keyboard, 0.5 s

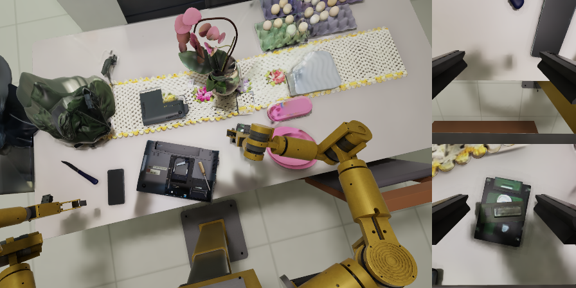R 126 1019 256, 2 90 43, 99 2 -10, 84. L -578 918 -80, 2 100 2, 97 -2 24, 91. Camera 1052, 0 98 19, 100 0 0

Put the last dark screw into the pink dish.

R> a27 r8 w27 k9 e37 j12
